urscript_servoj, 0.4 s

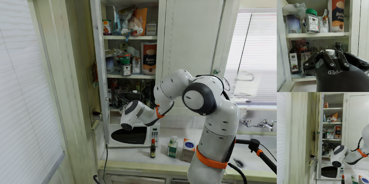R joints 12 -3 3 -134 -124 103 -37, 642 -33 569, 73 -63 25, -64 -76 -4, 39. Camera -240 526 978, 77 -52 -37, -55 -83 0
servoj([0.2117, -0.0461, 0.0525, -2.3456, -2.1699, 1.7994, -0.6482])
rq_move(142)

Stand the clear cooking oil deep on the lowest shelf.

servoj([0.1415, 0.1251, -0.0166, -2.0260, -2.2504, 1.9991, -0.7165])
rq_move(254)
